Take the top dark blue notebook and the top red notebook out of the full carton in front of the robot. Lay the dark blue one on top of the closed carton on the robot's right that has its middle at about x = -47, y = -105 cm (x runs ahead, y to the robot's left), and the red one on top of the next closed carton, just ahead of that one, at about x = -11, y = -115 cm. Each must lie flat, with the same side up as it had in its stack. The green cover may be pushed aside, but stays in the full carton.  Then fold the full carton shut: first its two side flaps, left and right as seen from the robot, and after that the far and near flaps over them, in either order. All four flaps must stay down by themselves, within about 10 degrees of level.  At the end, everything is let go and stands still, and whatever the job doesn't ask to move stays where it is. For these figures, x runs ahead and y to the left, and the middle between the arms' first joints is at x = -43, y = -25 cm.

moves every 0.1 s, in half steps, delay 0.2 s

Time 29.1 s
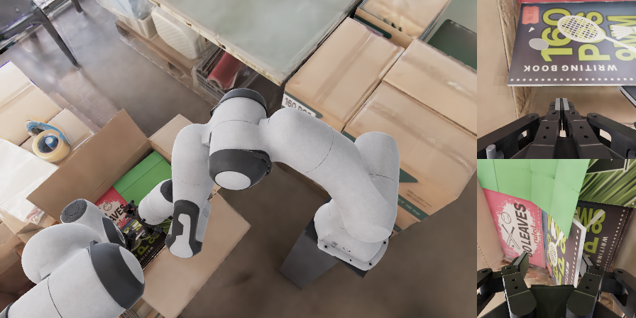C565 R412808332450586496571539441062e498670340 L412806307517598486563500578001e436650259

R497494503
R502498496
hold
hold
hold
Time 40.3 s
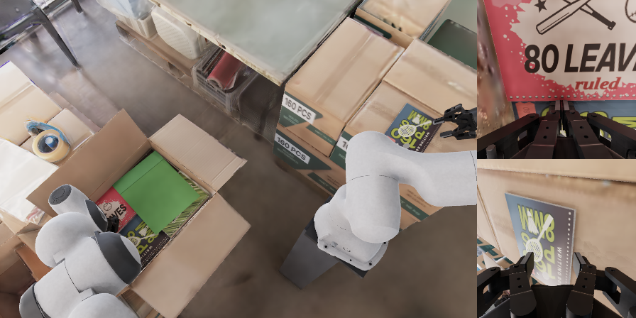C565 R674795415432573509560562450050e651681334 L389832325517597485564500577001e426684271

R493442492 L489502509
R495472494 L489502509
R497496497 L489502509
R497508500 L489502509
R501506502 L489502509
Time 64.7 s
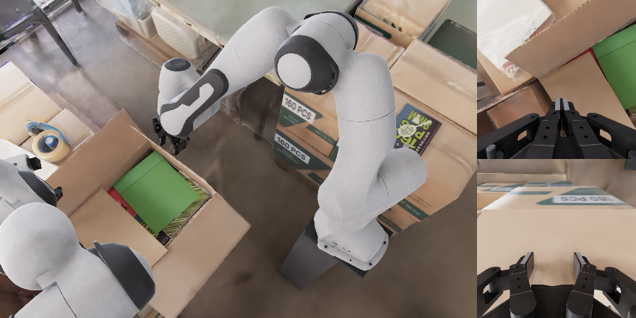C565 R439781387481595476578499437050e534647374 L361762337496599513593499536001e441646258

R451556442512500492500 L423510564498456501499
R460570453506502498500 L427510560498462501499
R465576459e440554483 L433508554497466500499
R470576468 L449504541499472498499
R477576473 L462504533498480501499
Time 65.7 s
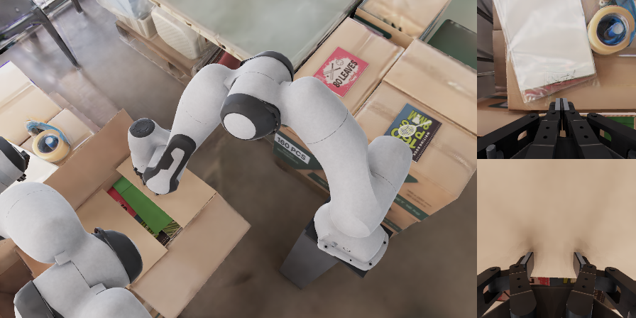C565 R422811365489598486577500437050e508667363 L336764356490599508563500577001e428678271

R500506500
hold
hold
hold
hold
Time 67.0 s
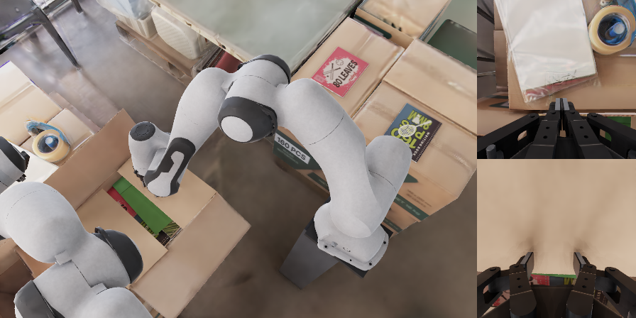C565 R422813365489598486577500437050e507667362 L336764356489599508563500577001e428677271

R538442467513482494500
R547472454522472492500
R553486452529466491500
R555492453533464490500 L495532504
R552494453535462491500 L492562507
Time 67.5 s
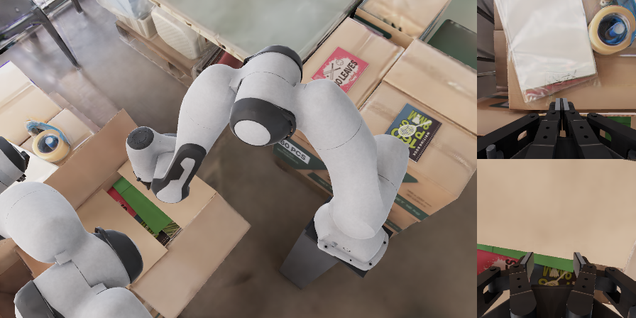C565 R431799357495600497587503451050e512653352 L336764356489599508563500578001e428678271

R553496454533462493500 L488584510
R553496454533462493500 L489578512
R554494449533462493500 L494550508504502499499
R554494443534462494500 L500532503
R558496429533462498500 L518504487
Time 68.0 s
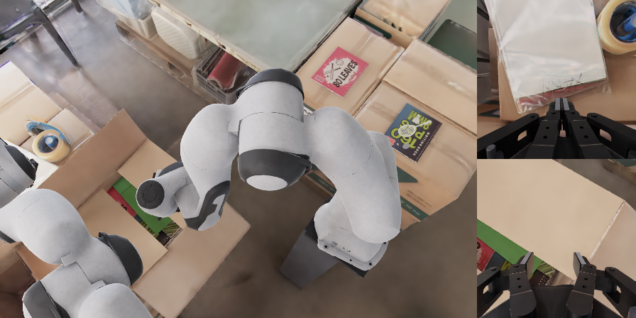C565 R446798343499597525599504488050e512645329 L334780357489599508563501577001e426688272

R563500423531460500500 L534486476
R562504410527462503500 L560476456499500496499
R560506401525464508500 L571478444
R558508395522464510500 L576490435496500495499
R559510397522466510500 L580498434495500494499
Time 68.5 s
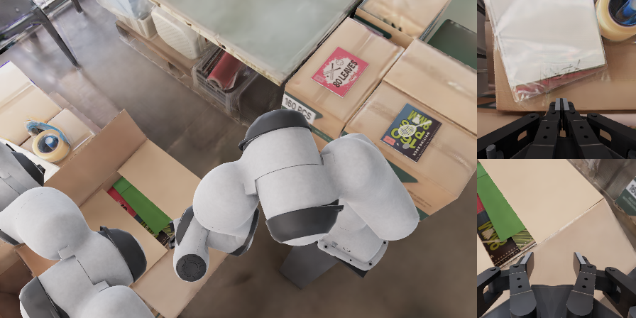C565 R462798321486587548596500527050e519643306 L342780352490599508564500577001e430677272

R552516398522466510500 L582510435495500494499
R546522397522466510500 L579518438496500493499
R527542406518468511500 L576536438496500493499
R509556416516470513500 L571546444496500493499
R479582436515474511500e494594413 L565560452496502495499
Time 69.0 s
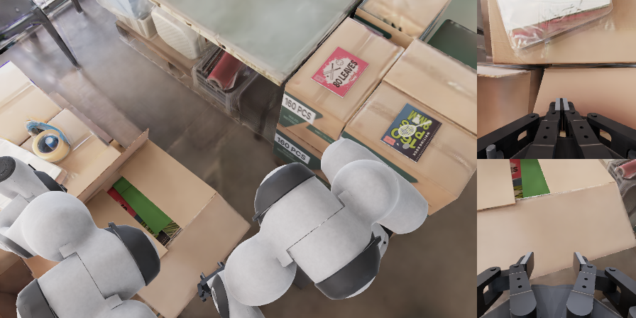C565 R477802295464576555583500555050e527645287 L360781337495600503563501577001e440658269

R465596443513476512500 L560566459497502497499
R451598458510480512500 L548572467
R449590475509482511500 L539576472500500497499
R444570503505490506500 L527572482
R443560520 L518564490
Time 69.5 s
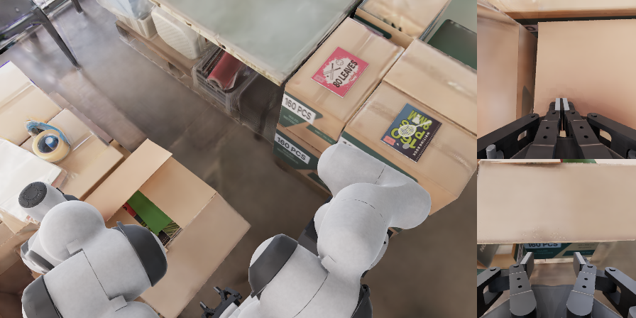C565 R473825278442563552566499575050e526671266 L377799323499600499564501577001e442657269

R448550531 L510546497
R449546530 L507534499
R469522519 L504508505
R485502505 L503494503
R502464490500498500500 L501454502
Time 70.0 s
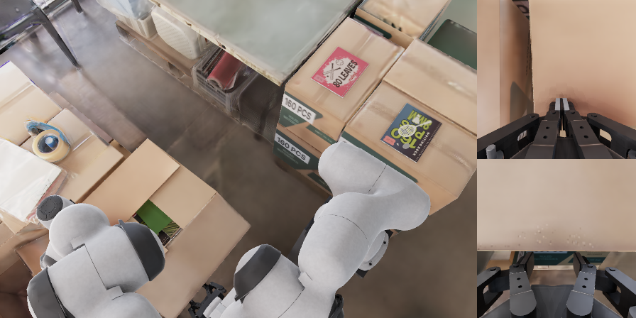C565 R460839284440561551565499576050e520685265 L380812321499600499564501577001e440664272

R510442487499498498500 L503422497
R514418488493498492500e505408527 L487390482
R513408491490500488500e504394544 L473386468
R503402503490500485500 L450396448
R495402510490500485500 L442402442
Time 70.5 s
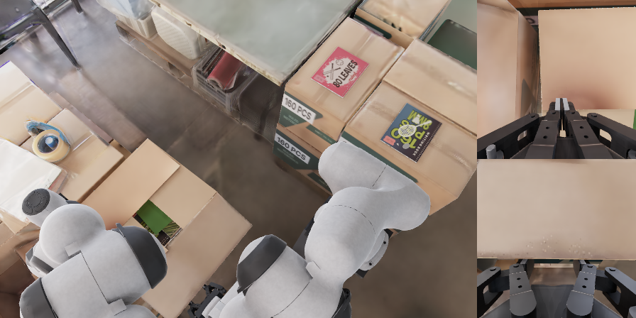C565 R462827282442565548564500577050e521674269 L377795320500600500563500577001e443654267

R484404519491500487500 L441410440
R477406525491500487500 L445414445
R466410534491500487500 L461436460
R462416535490500485500 L472454474
R459426538488500484500 L491482489
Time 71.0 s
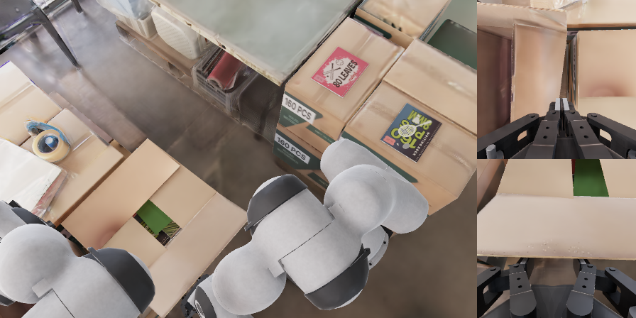C565 R460802284451577540563500577050e524649285 L361770305499600500563500577001e443641254

R453430540490500485500 L500496497
R445442547488500484500 L506502500
R441448551488500484500 L504500502
R436460555487500482500
R433470554487500482500
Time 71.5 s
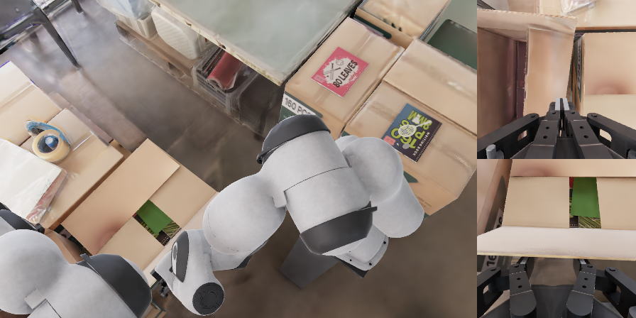C565 R447783296462587531563500577050e526637304 L359766303500600500563500577001e443639251

R428486554487500482500
R425494557487500482500
R426514555486500480500
R426522553486498480500
R430536550487498485500
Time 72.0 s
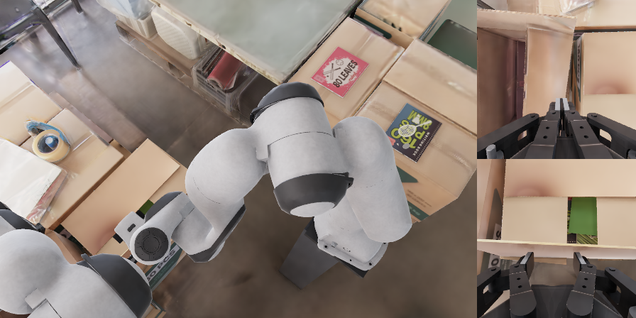C565 R429778312476595520564499577050e520638319 L359766303500600500564500577001e443639251

R431546549488500486500
R439560542493500492500
R442568537
R453574528
R458576525
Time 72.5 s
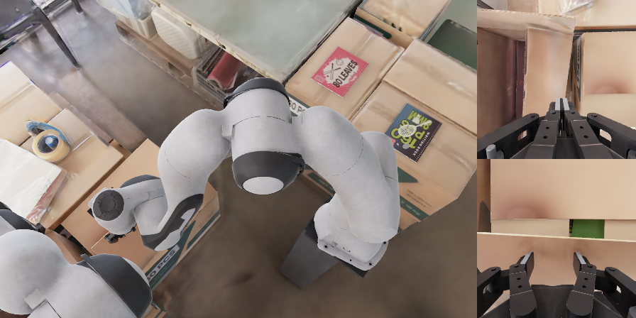C565 R413789326487598512564499577050e507652331 L359766303500600500564500577001e443639251

R469570522
R475562516
R484544509
R488530505
R493512501
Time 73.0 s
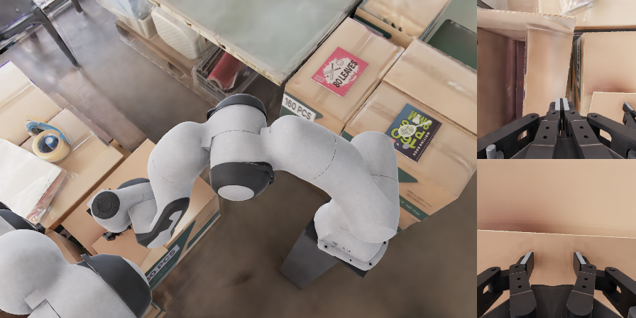C565 R405807331487598512564499577050e498668334 L359766303500600500564500577001e443639251

R496504501
R496500501
hold
hold
R498466501502500499535 L500500500500500500540
R498430501502500499535 L500500500500500500540
